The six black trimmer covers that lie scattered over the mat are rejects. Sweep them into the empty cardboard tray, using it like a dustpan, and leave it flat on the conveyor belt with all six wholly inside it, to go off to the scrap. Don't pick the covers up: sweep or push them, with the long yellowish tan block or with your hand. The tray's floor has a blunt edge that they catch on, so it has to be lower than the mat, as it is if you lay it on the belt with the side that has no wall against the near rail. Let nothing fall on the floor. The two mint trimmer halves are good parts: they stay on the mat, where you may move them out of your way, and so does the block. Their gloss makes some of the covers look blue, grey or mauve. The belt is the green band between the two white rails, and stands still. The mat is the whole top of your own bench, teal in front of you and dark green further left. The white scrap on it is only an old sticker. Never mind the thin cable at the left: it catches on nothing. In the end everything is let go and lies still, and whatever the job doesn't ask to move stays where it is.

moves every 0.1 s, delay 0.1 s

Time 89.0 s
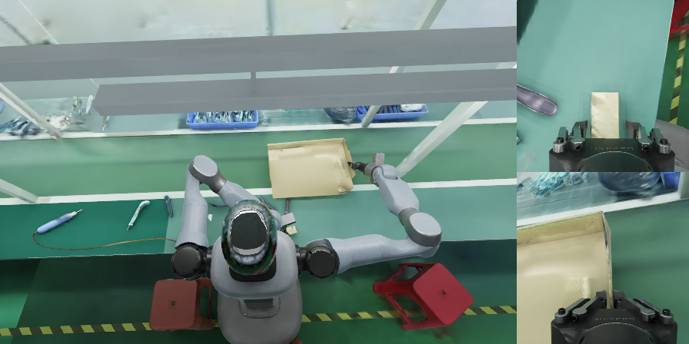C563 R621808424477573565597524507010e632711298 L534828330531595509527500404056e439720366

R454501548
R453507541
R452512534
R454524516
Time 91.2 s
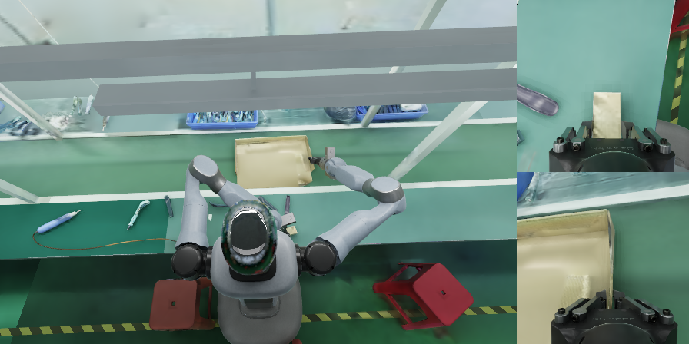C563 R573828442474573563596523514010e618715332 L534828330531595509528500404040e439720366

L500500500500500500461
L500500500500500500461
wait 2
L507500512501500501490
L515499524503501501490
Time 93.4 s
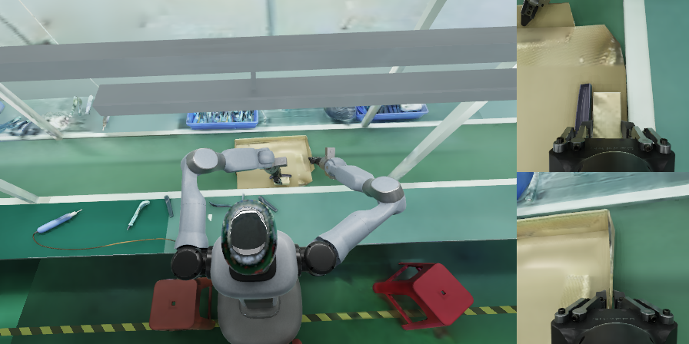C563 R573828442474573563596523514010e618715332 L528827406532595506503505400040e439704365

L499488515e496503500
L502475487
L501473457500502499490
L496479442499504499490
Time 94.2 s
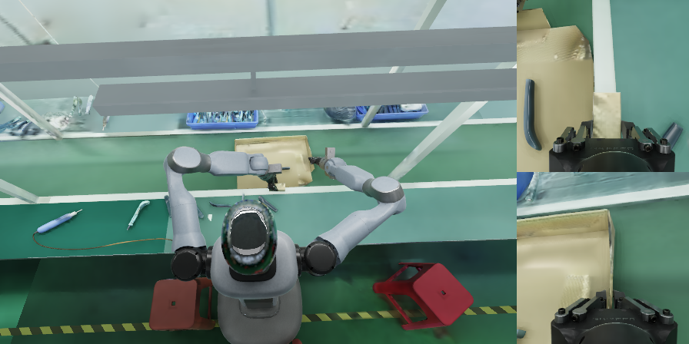C563 R573828442474573563596523514010e618715332 L520818387533594505497506400040e424696361

L474500430500510501490
L474500430499509500490
L474499430499509500490
L473499431499509500490e488480487
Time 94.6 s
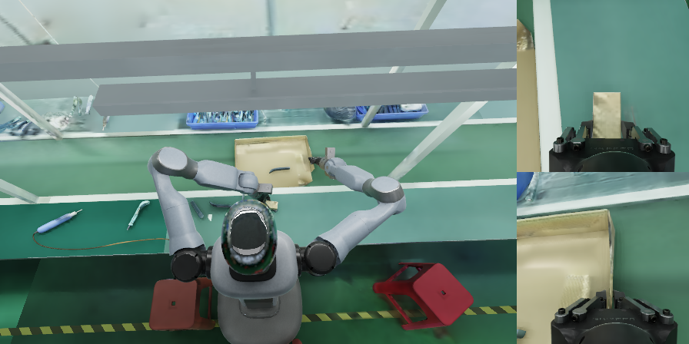C563 R573828442474573563596523514010e618715332 L508818361533595501485506401040e415689356

L485499455499506500490e498483492
L494500482
hold
hold
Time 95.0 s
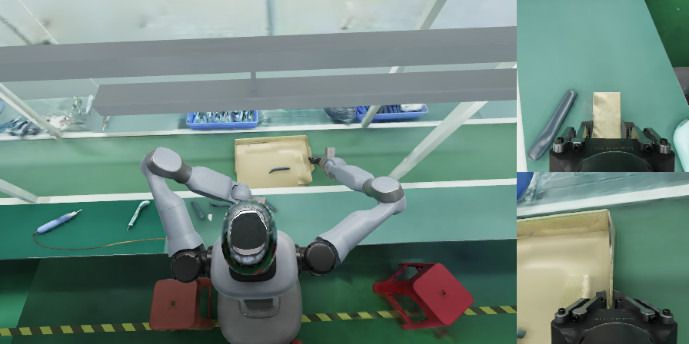C563 R573828442474573563596523514010e618715332 L503818347532595498478505403040e413685354

hold
L500514501
L500528502
L500526505
L502514511
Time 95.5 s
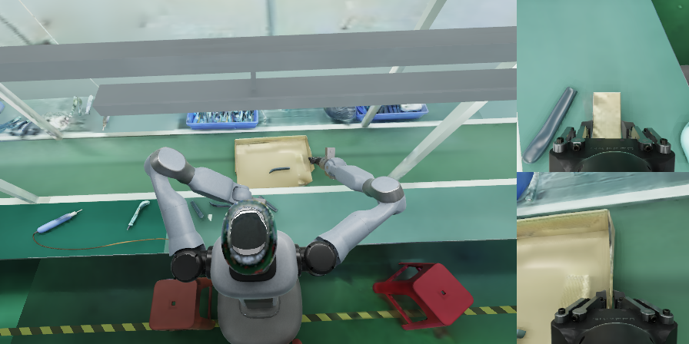C563 R573828442474573563596523514010e618715332 L503825348532595498478506403040e415689356

L505505526e510500504
L506503535e510500504
L508501547
L510499552
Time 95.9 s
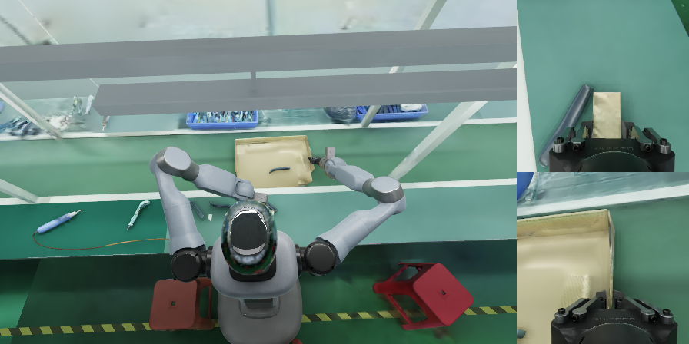C563 R573828442474573563596523514010e618715332 L505827358532595497478505403040e418691358

L511500553
L510500554e506515507
L509500553501496500490e503520507
L509500553500491500490
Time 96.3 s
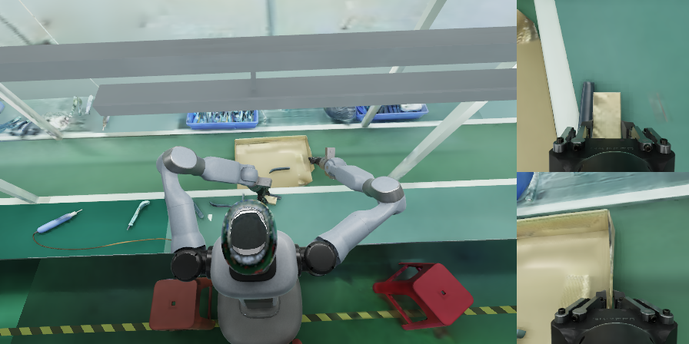C563 R573828442474573563596523514010e618715332 L510827378532595498478505403040e422694360

L505500553500483500490
L501500553501476500490
L497501552501484500490
L497502550500496499490
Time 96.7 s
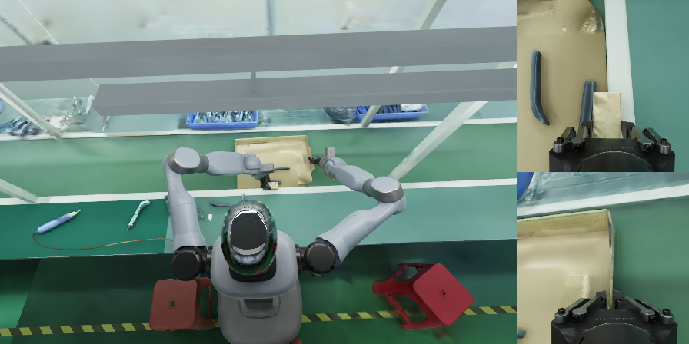C563 R573828442474573563596523514010e618715332 L512827398532595506501505400040e425700362

L497501547
L494502541
L498489510
L500476484e484486494
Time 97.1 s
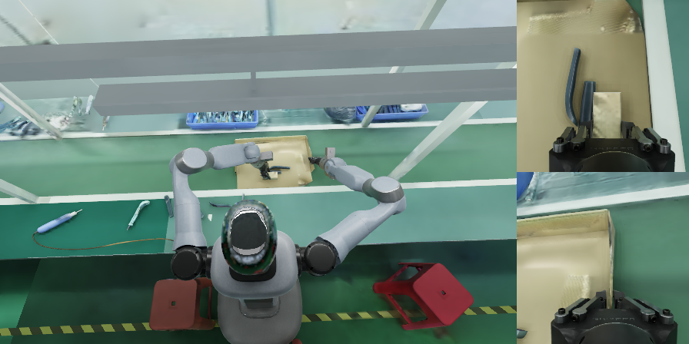C563 R573828442474573563596523514010e617715333 L511827413532594506503505400040e428702363

R483498502 L498474455500497500490e470479488
R466496503 L494480440500495500490
R443496501 L484492427498493500490
R430497497 L480497426498491500490
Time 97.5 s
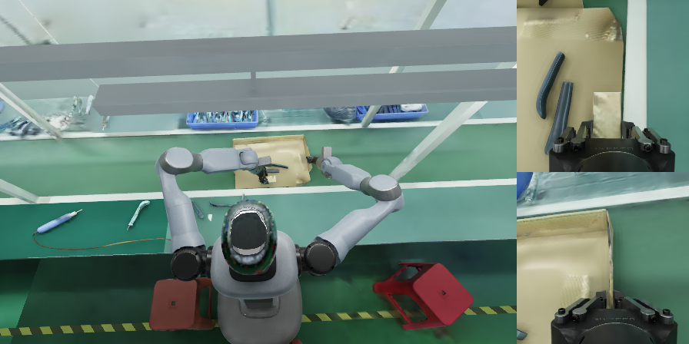C563 R567828443476574563597521512010e615715336 L508818398531594510512507401040e417696359

R427497496 L475501425498490500490e469485481
R425497495 L477500424499490499490e476481482
R426496495 L473500426499490500490
R430496495e473511522 L473501425498490500490
